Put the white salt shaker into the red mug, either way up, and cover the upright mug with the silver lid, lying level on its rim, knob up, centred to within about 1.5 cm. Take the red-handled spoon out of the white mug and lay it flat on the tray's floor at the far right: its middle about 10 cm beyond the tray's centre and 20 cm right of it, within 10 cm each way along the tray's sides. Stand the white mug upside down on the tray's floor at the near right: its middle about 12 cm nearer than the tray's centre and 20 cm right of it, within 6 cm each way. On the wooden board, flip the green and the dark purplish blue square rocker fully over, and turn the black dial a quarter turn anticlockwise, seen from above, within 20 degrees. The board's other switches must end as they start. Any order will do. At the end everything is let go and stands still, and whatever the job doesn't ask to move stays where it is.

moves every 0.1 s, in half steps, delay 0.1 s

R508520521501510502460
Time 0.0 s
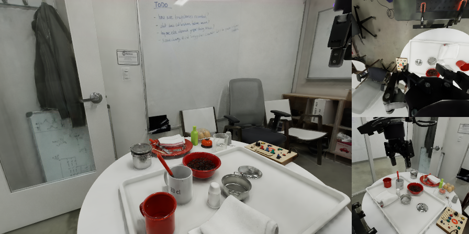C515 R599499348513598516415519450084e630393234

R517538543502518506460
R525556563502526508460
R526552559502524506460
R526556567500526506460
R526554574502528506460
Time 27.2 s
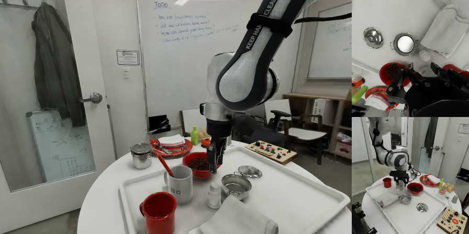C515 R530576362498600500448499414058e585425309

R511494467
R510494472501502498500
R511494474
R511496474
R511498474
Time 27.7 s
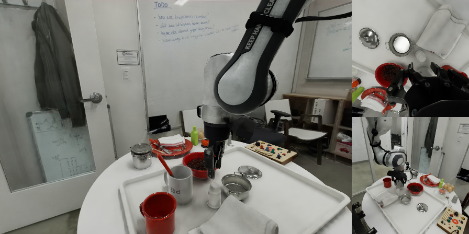C515 R527577358499600499449499414058e583425308

R512498478
R513496481
R517496487
R519496488
R520496490
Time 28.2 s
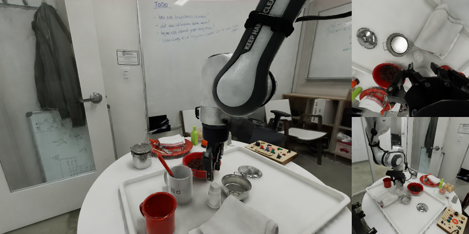C515 R526577356500600499449499414058e582425307

R520496490
R516494491
R512490492
R507486494
R503486497
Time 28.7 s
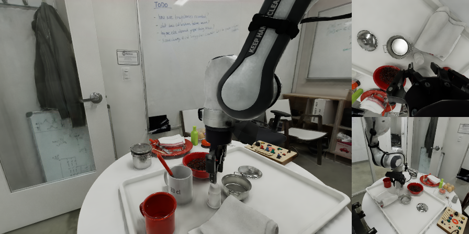C515 R528578355500600500448500415058e582425306

R501488498
R502494499
hold
hold
R500504500
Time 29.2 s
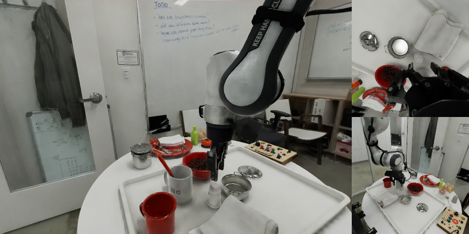C515 R529576355500600501448500415058e583423305

R498504501
R498504501
R498504501
R498504501
R498504501
R498504501
R498504501
R498504501
R498504501
R498504501
R496504501
R497502503
R497500503
hold
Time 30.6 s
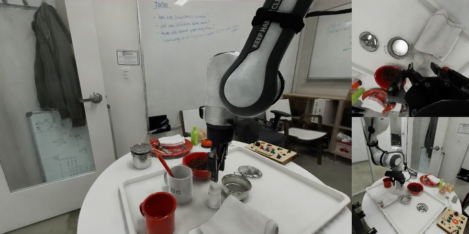C515 R529577355500600500448500415058e583424305

hold
hold
R498522499
R496540499
R496552499
R494544502
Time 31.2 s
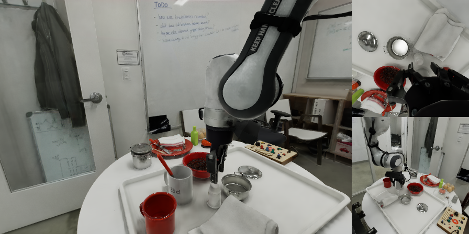C515 R529579355500600500448500415058e582425306

R493540506
R492534509
R495530510
R495526510
R497524509
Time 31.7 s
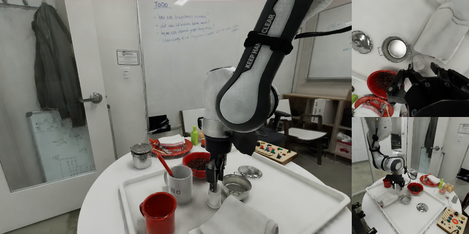C515 R529586354501600498448499415058e580430309

R497524509
R497522509
R497522509
R497516509
R496510507
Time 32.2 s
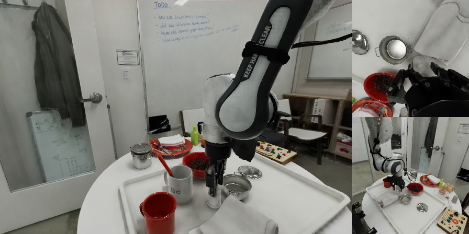C515 R529590354501600498448499415058e579433310

R496504507
R496500507
R497500509
R498500509
R500500506
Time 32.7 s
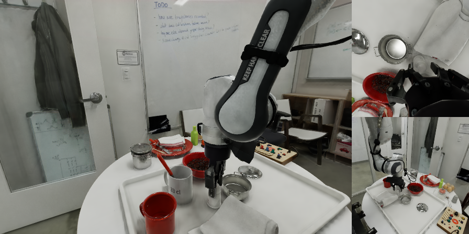C515 R528590355500600499448499415058e578434310

hold
hold
hold
R503500497
R503500497
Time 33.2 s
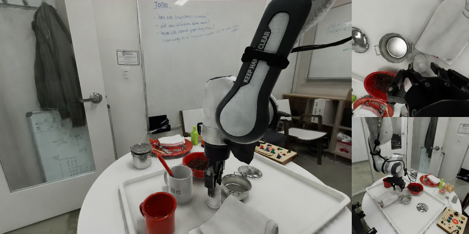C515 R528591356500600500448500415058e578434310

R503498497
hold
hold
hold
hold
R500498500499498498460
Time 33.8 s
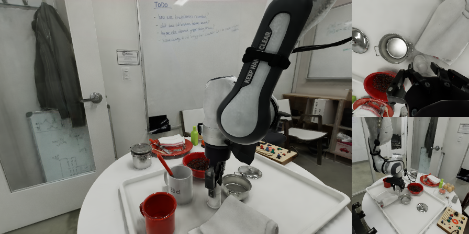C515 R528591355500600500448500415058e578434310

R500498500499498498460
R500498500499500498460
R500498500499500498460
R500498500499500498462
R500498500499500498463
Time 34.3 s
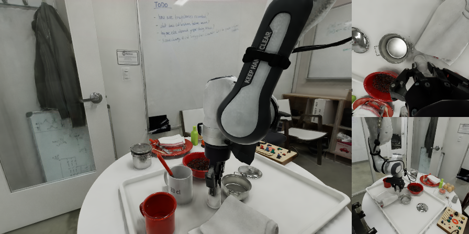C515 R528591355500600500448500414037e578434310

R500498500499500498463
hold
hold
hold
hold
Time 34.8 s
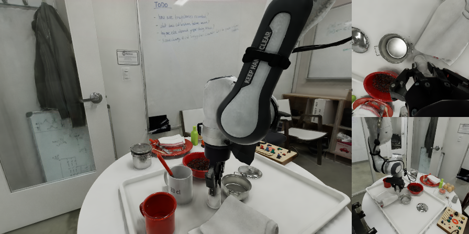C515 R528591355500600500448500414037e578434310

hold
hold
R500496500
hold
R500478500
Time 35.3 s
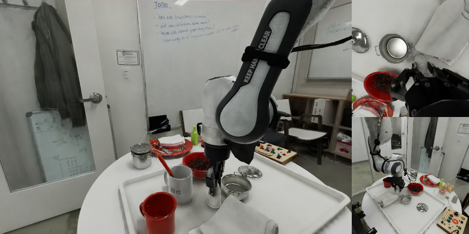C515 R528590355501600500448501414037e578434310

R502460499
R501424498498496501490
R503396495499494502490
R490370482499488502490
R481356470497482503490
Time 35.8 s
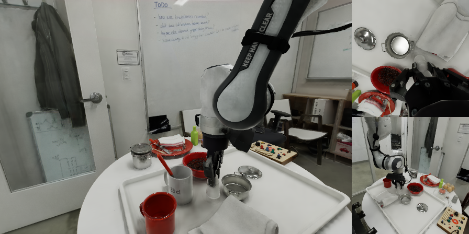C515 R527581357502600501449502414037e579429307

R462380455497480503490
R447410447497480503490
R437442442497482503490
R428472442496482501490
R421490444496482501490
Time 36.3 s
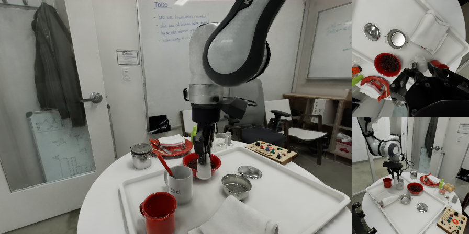C515 R517561351501600501456502410037e583417299

R414498448496484501490
R434502468499490502490
R429508471499492502490
R425516472499492502490
R420518470497490503490
